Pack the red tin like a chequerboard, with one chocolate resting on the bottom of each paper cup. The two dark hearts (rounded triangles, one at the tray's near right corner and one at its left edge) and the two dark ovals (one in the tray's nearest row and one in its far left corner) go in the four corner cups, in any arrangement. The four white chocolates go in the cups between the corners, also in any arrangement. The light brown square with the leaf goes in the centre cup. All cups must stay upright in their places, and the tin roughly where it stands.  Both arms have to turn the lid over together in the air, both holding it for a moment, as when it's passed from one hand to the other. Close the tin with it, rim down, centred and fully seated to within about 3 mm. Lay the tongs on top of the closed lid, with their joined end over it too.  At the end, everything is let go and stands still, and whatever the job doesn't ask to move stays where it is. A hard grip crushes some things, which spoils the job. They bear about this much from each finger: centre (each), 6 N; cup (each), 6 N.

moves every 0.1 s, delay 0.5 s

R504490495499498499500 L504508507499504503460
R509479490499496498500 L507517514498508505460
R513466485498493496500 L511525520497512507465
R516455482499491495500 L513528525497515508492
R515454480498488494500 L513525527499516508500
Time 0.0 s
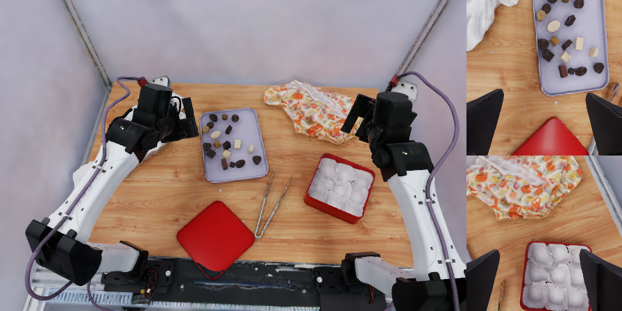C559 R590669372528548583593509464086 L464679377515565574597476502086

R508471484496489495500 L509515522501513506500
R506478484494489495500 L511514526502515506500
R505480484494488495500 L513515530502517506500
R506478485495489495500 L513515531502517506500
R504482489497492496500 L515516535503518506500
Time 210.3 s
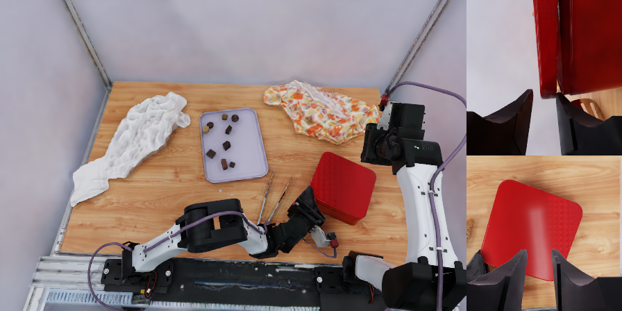C559 R594687360509576564599500487027 L560727348567514573484599496023

L496485496499499495500
L495486495499499495500
L496484495499499495500
L499480497500499493500
L501478500500499493500
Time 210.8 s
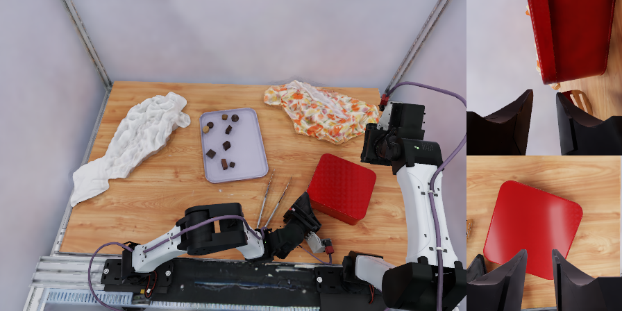C559 R594687360509576564599500487027 L558729345566515573482598496023

L501478501499499493500
L501480502499499494500
L501480501499500494500
L502483501499500494500
L501491501499500497500
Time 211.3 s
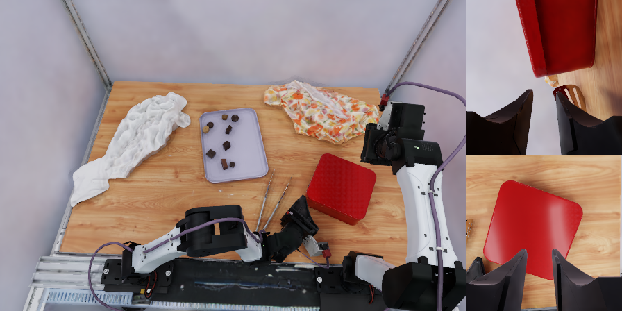C559 R594687360509576564599500487027 L556731344566516574481598496023

hold
L500503500
L500503500
L500503500
L500503500
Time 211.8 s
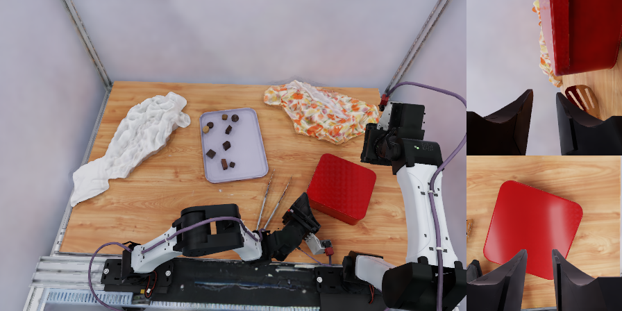C559 R594687360509576564599500487027 L556725344566512574487599496023

L500503500
L500503499
L500503500
L501503499
L500502500
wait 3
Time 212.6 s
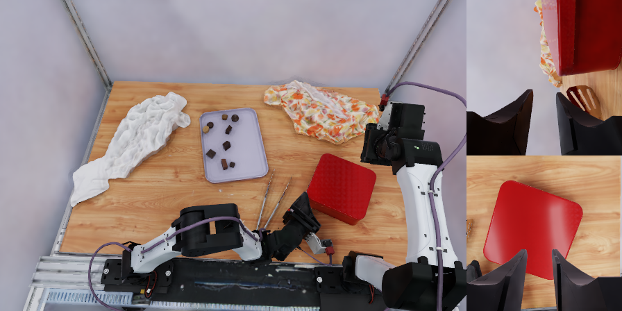C559 R594687360509576564599500487027 L556725344566513574487599495023

L497488500
L494474501
L480469503496496498500
L470465505492492494500
L463472508489490492500
R493503498499501501538 L457484510487488493500
R487507497497501501538 L452493513486486494500
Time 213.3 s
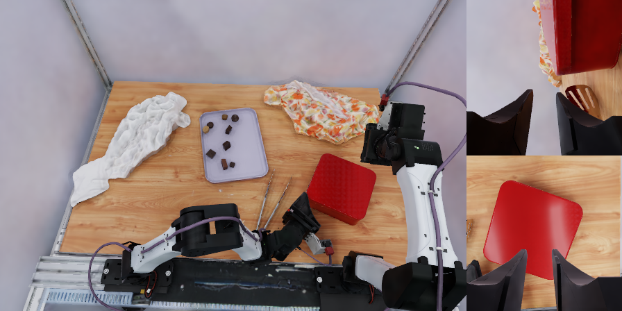C559 R594687360509576564599500487027 L555725344566515574484599495023

R482509496496502502528 L451497513486485495500
R476513493494504503500 L452496513486485494500
R471518490491507504500 L453495512486485493500
R467523488489508505500 L452496511486485493500
R466525486488509505500 L452497511487484494500
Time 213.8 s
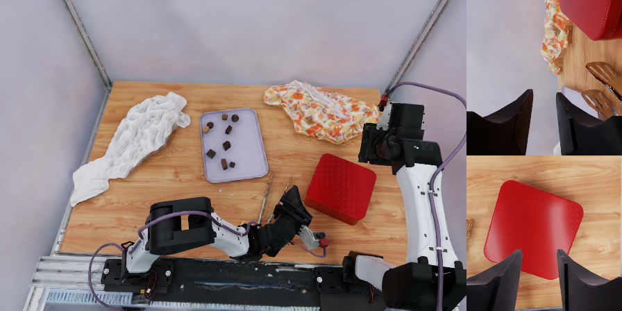C559 R592688360507577564599501488064 L544713344562518576493598483023

R467526485487510505500 L453498510487484494500
R467524485488511504500 L453499509487484494500
R467524485488511504500 L453501509487485494500
R467524485488511504500 L453501509487484494500
R468524485487511504500 L454501508487484494500
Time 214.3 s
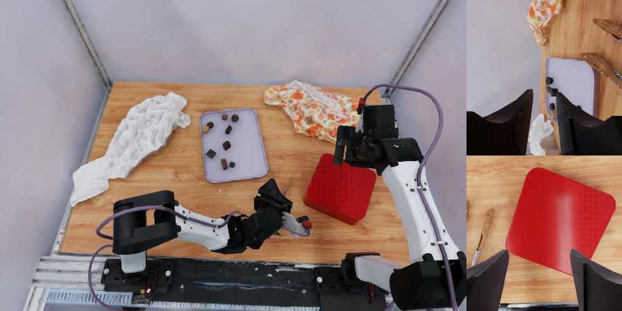C559 R578694359502582557599505489066 L528709348552526581505594467023

R467524486487511504500 L455502507487485495500
R467524486488511503500 L455502506488485495500
R467522486488510503500 L456502506488485495500
R467522487489510503500 L458503505488486494500
R468523488489510504500 L459504505487486494500
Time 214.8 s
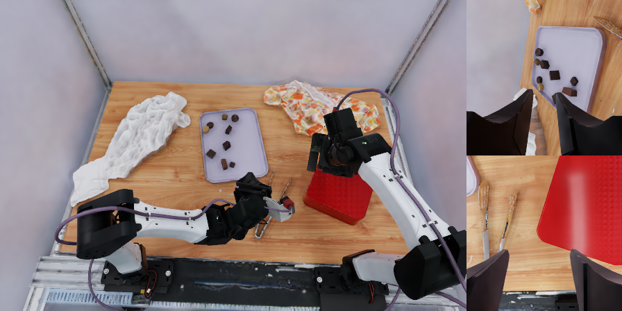C559 R561703355498589546598511483066 L513705352542533585521587455023

R466523490489510505500 L461503504487487493500
R465524491490509506500 L462502504488487493500
R464527492490509507500 L464499504488487492500
R463527493490508507500 L466497504489487492500
R465530493490508507500 L463494505488485490500
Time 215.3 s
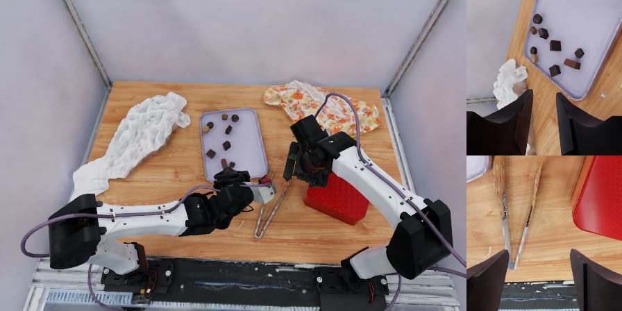C559 R547713351497595532596511475066 L497701355530541586538578450023

R466532493489507507500 L461490506488483488500
R476523494492506506500 L471489505491487490500
R486511496495505504500 L470489505491486489500
R494502497498504503500 L469491504490486488500
R498498498499503501500 L474492504491488490500
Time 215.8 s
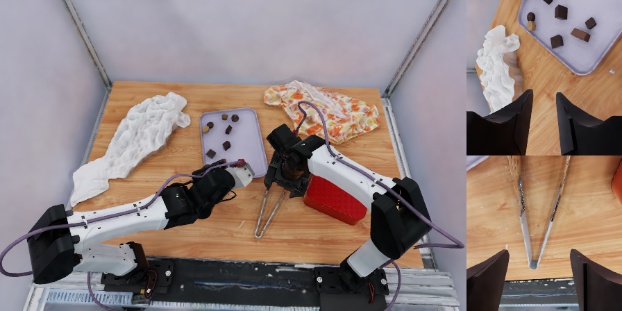C559 R534724348493598520593513467066 L482702357520550584553567448023

R499498498 L471488505492487488500
R501498496 L471488504491487487500
R501498496 L478490504493489490500
R502498497 L473488505493487489500
R502498497 L473488504492487487500
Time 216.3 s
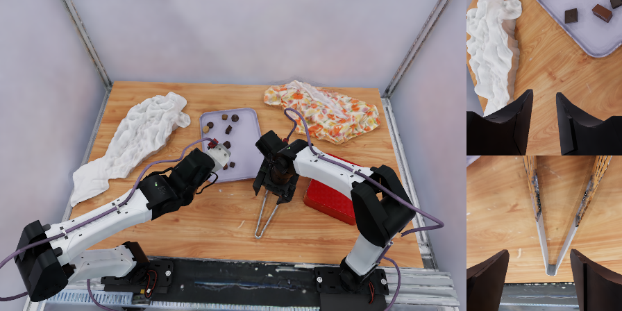C559 R527730348489598515591516462066 L467699360510557581572553454023

R502498497 L465487506491484485500
R502499498 L459484508491481483500
R501498499 L463485506492482483500
L466487505491483483500
R500498501 L480491504493489487500
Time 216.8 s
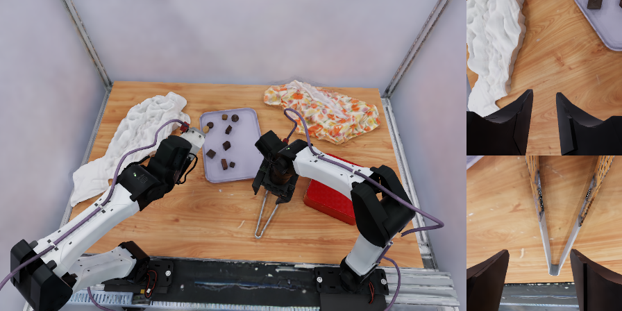C559 R527730348489598515591516461066 L456696361505564577584539463023

R499498501 L484494504493491488500
R499498502 L487495504494492489500
R499498502 L484492505495491489500
R499498502 L485491506497492491500
R499498502 L490492506497494492500
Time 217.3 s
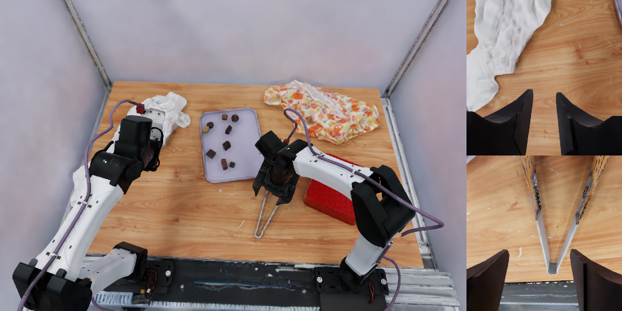C559 R528730347490598514591515460066 L438691364495570571597520488023

R499498502 L492494505498496493500
R499498501 L492494506498496494500
R499498501 L492494506498496495500
L493493507498496495500
L493492508499496495500
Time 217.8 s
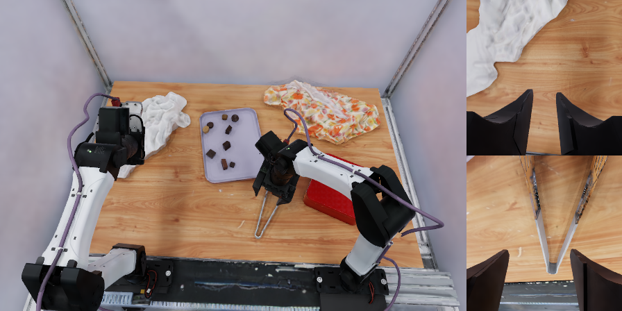C559 R528730347490599514591515460066 L432690364495574567600509498023

L491493507499495495500
L494493506499497496500
L497494506500498497500
L500495506
L500495505
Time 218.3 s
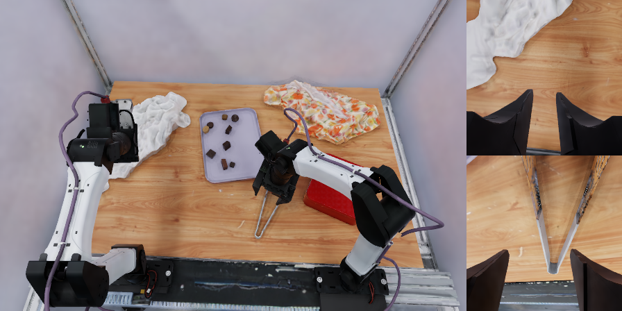C559 R527730347490598514591515461066 L428689365495576564600503504023

L500495505
L499495505
L499496505
L499497504
L500499502
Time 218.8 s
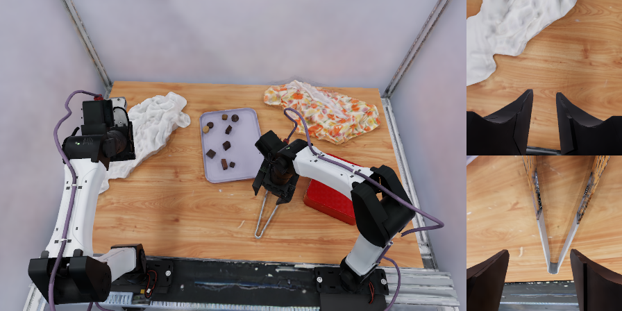C559 R527730347490598514591515461066 L427689365495577564600501507023

hold
hold
hold
R502511498497500498500
R503519496494500496500
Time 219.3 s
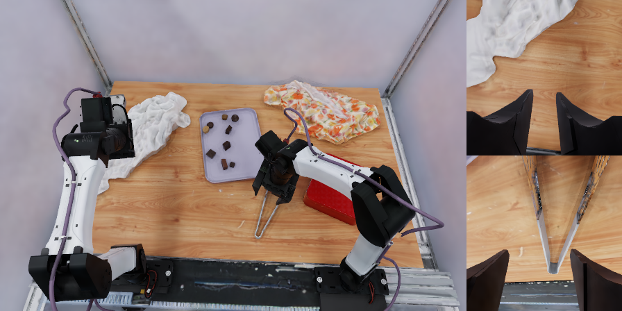C559 R527730347490598514591515461066 L427688367496577564600500507023

R504522496493500495500
R505527494492500494500
R506528494492500494500
R505526494492500494500
R505523494493500495500
R505522495493500495500
R505520495494500496500
R505519495494500496500
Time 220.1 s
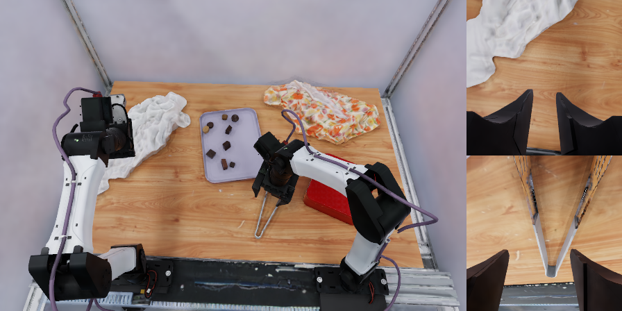C559 R528734347492599511591511460066 L427688367496577564600500507023

R504518496495500496500
R505517496495500496500
R505517496495500496500
R504515496496500497500
R504513497496500497500
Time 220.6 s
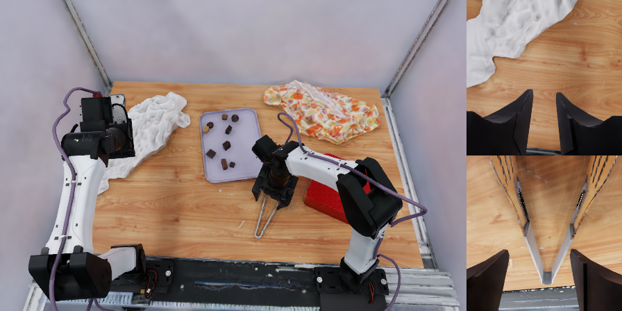C559 R528738346496600506591506460066 L427688367496577564600500507023

R504512497497500497500
R503512497497500497500
R503512497497500497500
R503512497497500497500
R503510498497500498500
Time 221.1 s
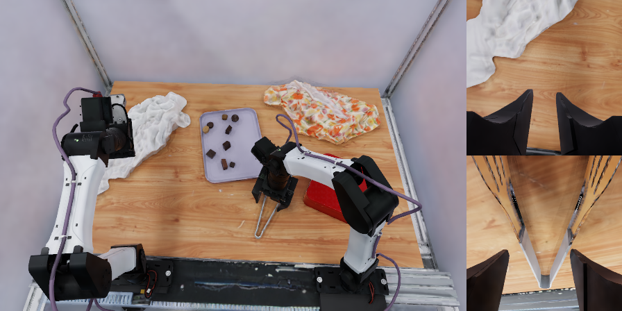C559 R529740345497600504591504460066 L427688367496577564600500507023

R502506499
R501502500
hold
hold
R501500501500500500460
R501500500500500500460
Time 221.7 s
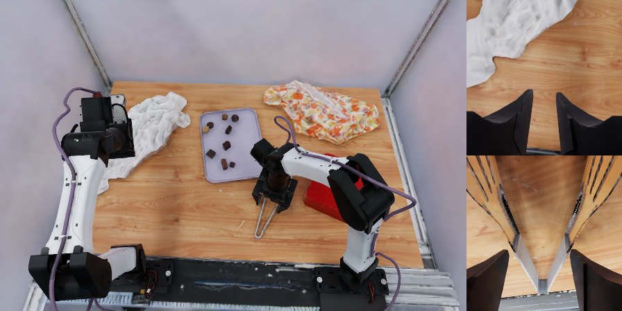C559 R529743344499600501591501460066 L427688367496577564600500507023

R501500500500500500460
R501500500500500500470
R501500500500500500474
R501500500500500500484
R501500500500500500484
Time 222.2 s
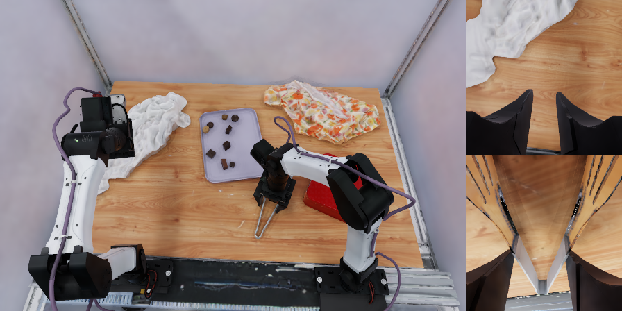C559 R529743344499600501591501460030 L427688367496577564600500507023

R501500500500500500484
R498487503504500503490
R495473506508500506490
R505455510509505507490
R516437513509511507490
